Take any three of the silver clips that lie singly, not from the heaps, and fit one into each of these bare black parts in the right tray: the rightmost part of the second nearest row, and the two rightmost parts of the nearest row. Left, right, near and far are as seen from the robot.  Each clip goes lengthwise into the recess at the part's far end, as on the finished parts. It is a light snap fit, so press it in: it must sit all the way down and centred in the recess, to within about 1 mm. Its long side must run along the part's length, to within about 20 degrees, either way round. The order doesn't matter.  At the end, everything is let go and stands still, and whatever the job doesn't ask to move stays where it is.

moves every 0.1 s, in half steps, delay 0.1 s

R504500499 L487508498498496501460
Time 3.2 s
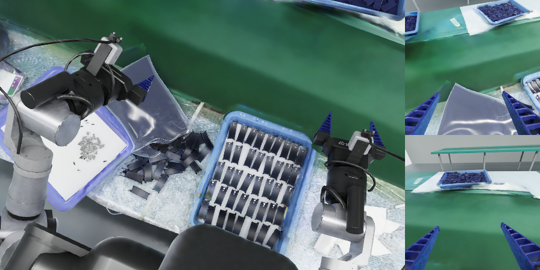C577 R596755320525525594597501474104e557722191 L463729347551558563578500437104e409716249

R506500498 L473516497496494501460
R513500495500504500500 L442534491492486503460
R519500495 L419548487489478504460
R526502490500506500500 L398562484486472507461
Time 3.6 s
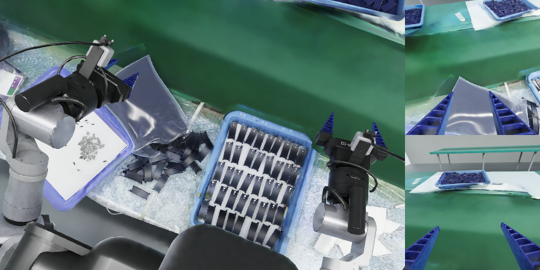C577 R598755319526525593596501473104e558722191 L456734346546561565582499443051e408716245

R534500488500508500500 L389568483484470508477
R534500488501510502500 L385574482483468506493
R536502487500508500500 L387576482483470506500
R537504484498508501500e515496495 L389580483483470506500
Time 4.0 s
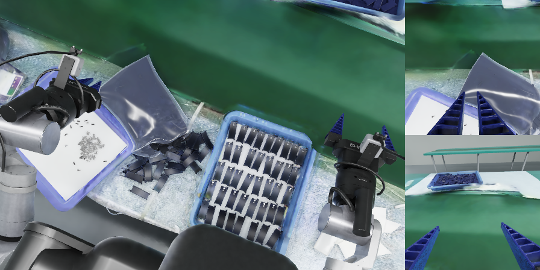C577 R604754317531524592595501468104e558722191 L434748343529570566592498462021e406716237

R539502484500508500500 L390582485485470505500
R531500486500508500500 L402584482487474505500
R533502486500508500500 L411584483487478505500
R527502486500506500500 L433576486491484503500
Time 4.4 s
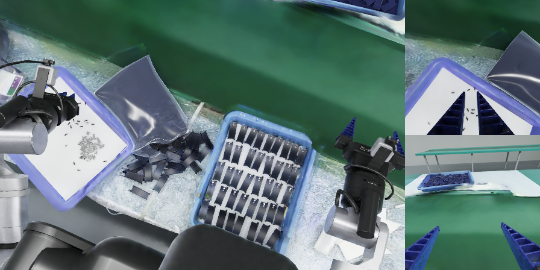C577 R611755314536525590593501462104e559722191 L413764340513577563598499480021e406716234

R523502487500506500500 L450566491494490502500
R516500492 L472548493496496501500
R511502494 L486532497
R505502496 L498514501
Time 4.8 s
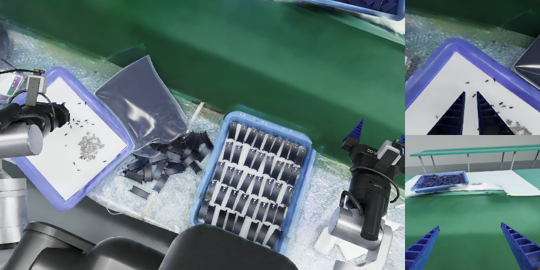C577 R615755312539525589591501460104e559722191 L403775338508579560599501486021e407716233

L502506499
hold
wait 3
L499504504500498500500
L497506510
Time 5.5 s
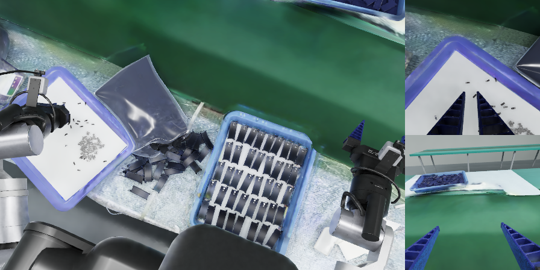C577 R616755312539525589591501459104e560722190 L403777338508580560599500486021e407716233

L497508510
L496508508500498500500
L495508508
L495506510
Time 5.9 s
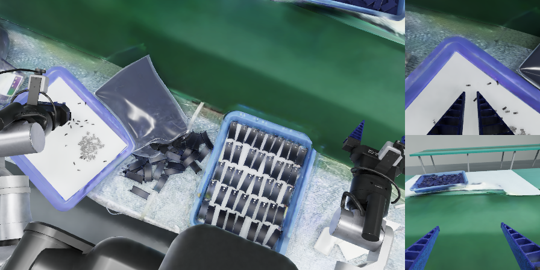C577 R616755312539525589591501459104e560722190 L403779340508579560599500488021e408716235

L496508508500498500500
L497508510
L496510508500496500500
L498510505
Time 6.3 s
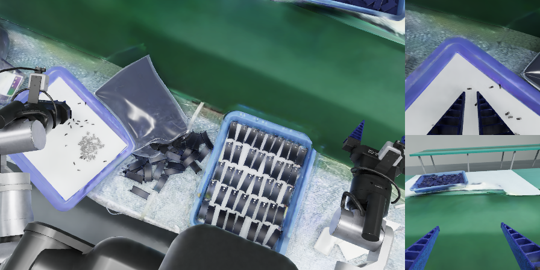C577 R616755312539525589591501459104e560722190 L402780342507579560599500489021e408717237

L499510503
L497512503
L499510503
L500508500
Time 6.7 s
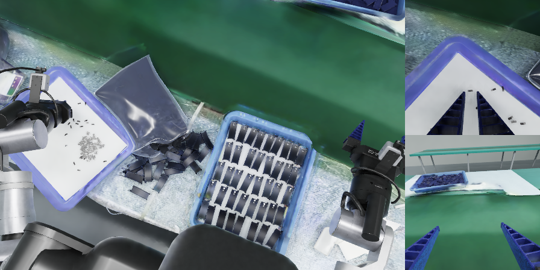C577 R616755312539525589591501459104e560722190 L402782343506579561600500490021e409717238

L500506500
L500508500
L498506501
L497508499
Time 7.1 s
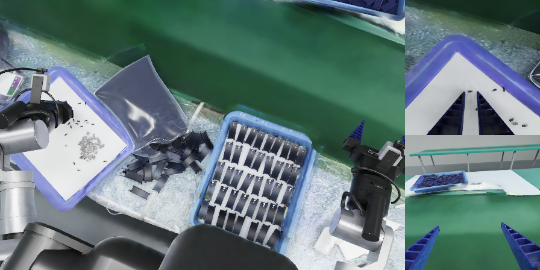C577 R616755312539525589591501459104e560722190 L402784343506579561599500490021e409717238

L500508500
L500508500
L500506500
L500506500
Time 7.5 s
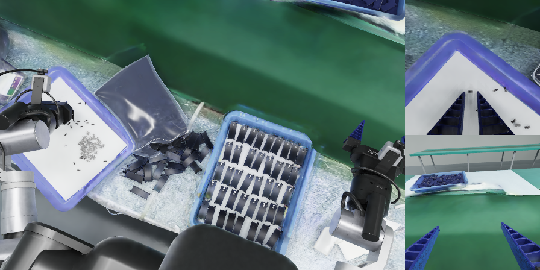C577 R616755312539525589591501459104e560722190 L402785343506579561599500490021e409717238

L500506500
L500508500
L500506500
hold
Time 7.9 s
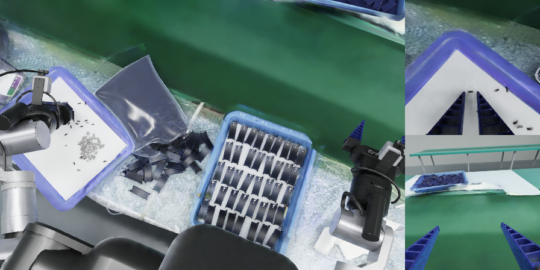C577 R616755312539525589591501459104e560722190 L402787343506579561600500490021e410717239

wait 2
L499502498
L499506498
L499508498
L499508498
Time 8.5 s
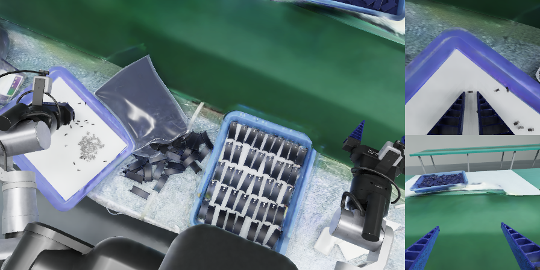C577 R616755312539525589591501459104e560722190 L402787343506579561599500490021e410718239

L500500500
L500500500
L500498500
hold
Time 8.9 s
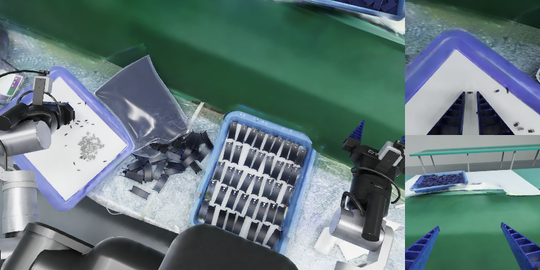C577 R616755312539525589591501459104e560722190 L402787343506579561599500490021e410718239

hold
hold
L496498499501498502500
L491498499
L496502499
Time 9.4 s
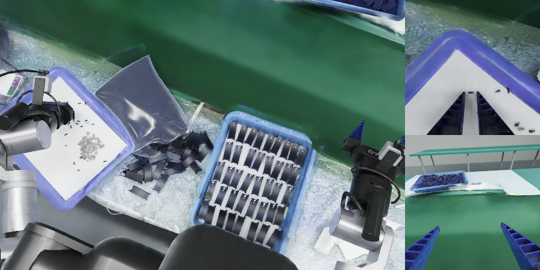C577 R616755312539525589591501459104e560722190 L402787343506579561600500490021e410718239

L495504498
L497504497500498500486
L496504495500498500486
L498504494500498500493
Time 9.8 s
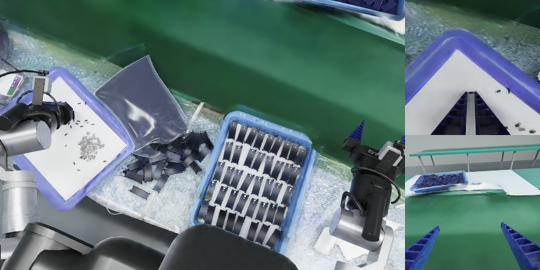C577 R616755312539525589591501459104e560722190 L402787343506579561600500491011e410718239

L498504494
L496504495
L496504495
L496504495
L499504496
L499504496
L499504496
L499482498
L499462498501502502500
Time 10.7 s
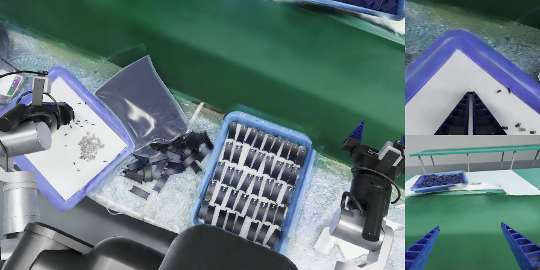C577 R616755312539525589591501459104e560722190 L402787342505579561600500492008e410718238

L513420502505510502500
L525392499504516501500
L551386494505526502500
L572394487505534502500
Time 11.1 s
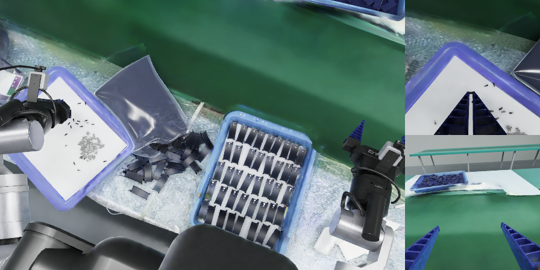C577 R616755312539525589591501459104e560722190 L406772340510579560599500484008e406716235

L596416476505542502500
L607432472506544504500
L617452464505546502500
L619460465505548502500
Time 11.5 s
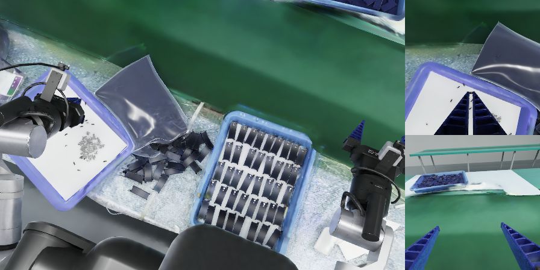C577 R616755312539525589591501459104e560722190 L425757335526578557590502456008e402713233

L619472459503548503500
L623476457505548502500
L624482455504548501500
L623484453504548501500
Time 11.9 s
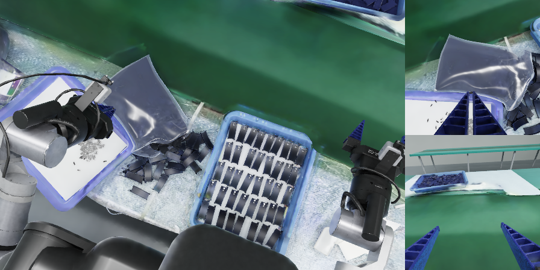C577 R616755312539525589591501459104e560722190 L449753325542578547570505429008e401712234

L619488448504546501500
L620492444504546501500
L616498439505548502500
L613500436505548502500
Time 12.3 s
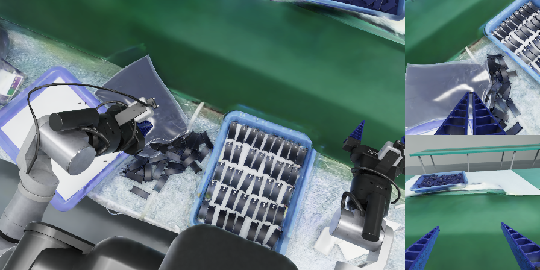C577 R616755312539525589591501459104e560722190 L473752314555577532544507410008e403714239

L609506431503546501500
L607508425504544501500
L600514419504542501500
L598516413503542501500
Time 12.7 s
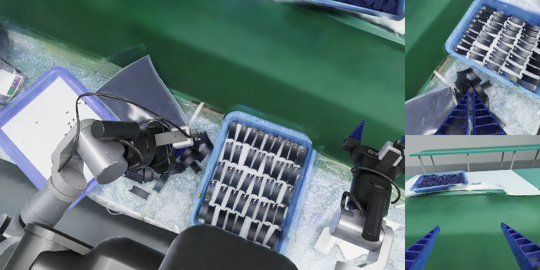C577 R616755312539525589591501459104e560722190 L491754301560578517517509402008e408716245

L592520409503542501500
L587522406503540501500
L582528404503538501500
L580532405502538499500
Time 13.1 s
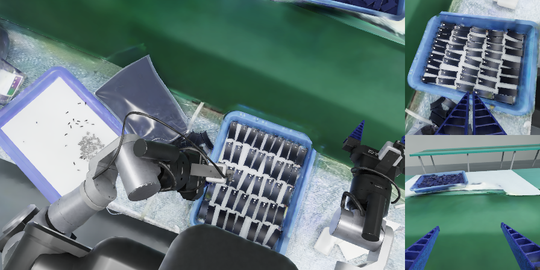C577 R616755312539525589591501459104e560722190 L512760280562579499484511402008e418720248

L577542406502534499500
L572548410503532501500
L560550425501524502500
L548550444500518500500e528502518
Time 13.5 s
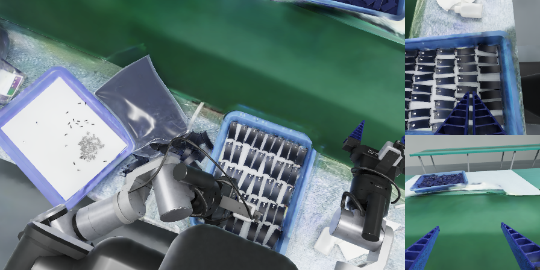C577 R616755312539525589591501459104e560722190 L527769261559579486462512408008e427723247

L531542468500510500500e513498525
L518532485503506501500
L509516497
L506502498
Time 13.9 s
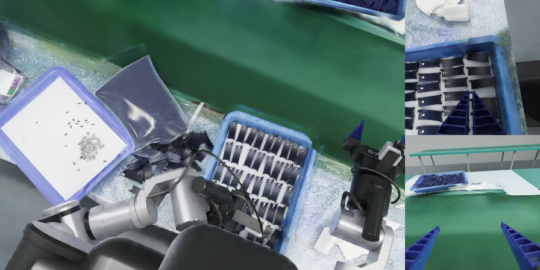C577 R616755312539525589591501459104e560722190 L532776255558579482457512411008e431723249

L503496503
L503496503
L503496503
L503496503
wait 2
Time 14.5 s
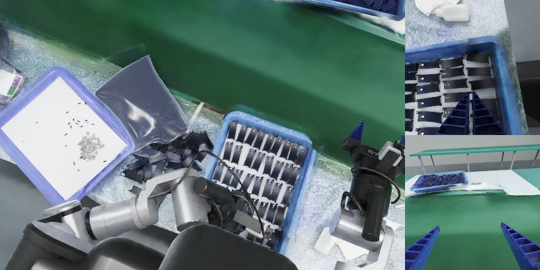C577 R616755312539525589591501459104e560722190 L533777255558579482456512411008e431723250

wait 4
L509504497
L521508492
L528512488
L526514489e519496523
L526514489498502501500e517494530
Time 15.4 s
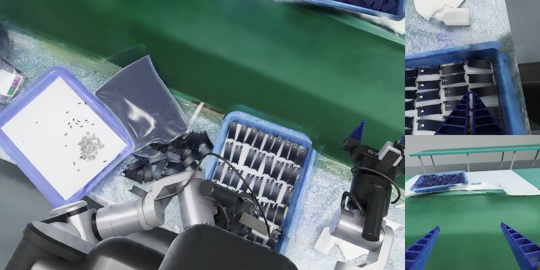C577 R616755312539525589591501459104e560722190 L537778254559579482456512411008e434723250

L523516492
L523520492
L521522492
L509522497e505494519
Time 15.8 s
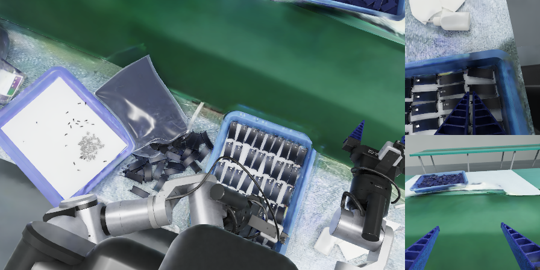C577 R616755312539525589591501459104e560722190 L542781252558579481455512411008e438723253

L501522497e498492524
L496522501
L497518499
L499514498
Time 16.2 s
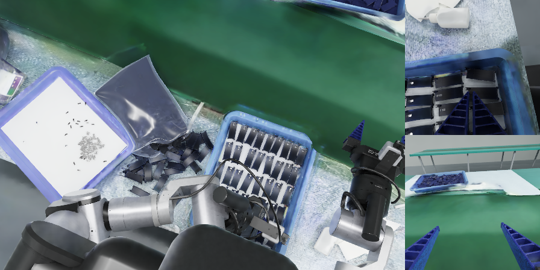C577 R616755312539525589591501459104e560722190 L543785252558579481455512411008e439722256

L499510498e497494516
L497510499e497494520
L495510504
L496508499
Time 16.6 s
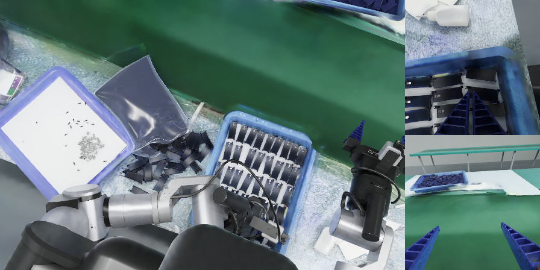C577 R616755312539525589591501459104e560722190 L543786252558579481455512412008e439722258

L497504499
L497504499
L498504501
L498504501
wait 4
L498496501
L500490500
L501490502500500500513
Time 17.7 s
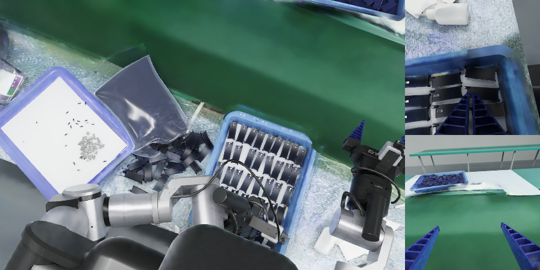C577 R616755312539525589591501459104e560722190 L543787252558579481455511411008e439721258

L503490503501500497513
L501474504501498497508
L499456504499494498500e490492521
L485426529499482496500e471490521
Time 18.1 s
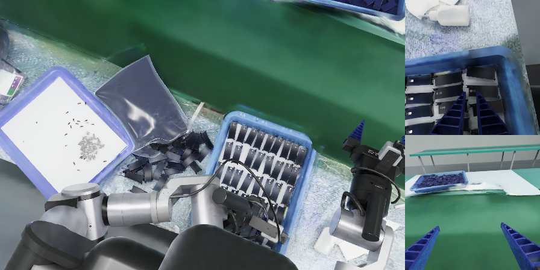C577 R616755312539525589591501459104e560722190 L542785252558579482455512411019e438721258

L470404551501474497500
L452404577499460496500
L436414593498452494500
L421434603499448496500
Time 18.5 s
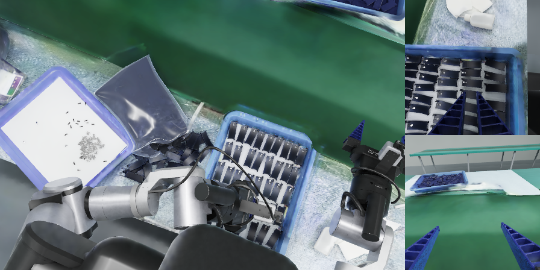C577 R616755312539525589591501459104e560722190 L534767265561579495479510403019e429719261

L416442603498448494500
L408454604498444494500
L404460603499442496500
L396466595497442497500
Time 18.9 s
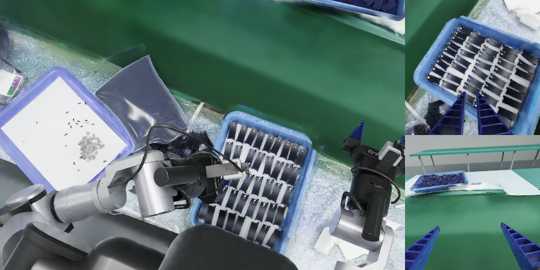C577 R616755312539525589591501459104e560722190 L516757287561577518519509402019e415717256

L391470593497442497500
L384478585497440499500e464494447
L380482580499440498500e473496444
L376492569497438497500
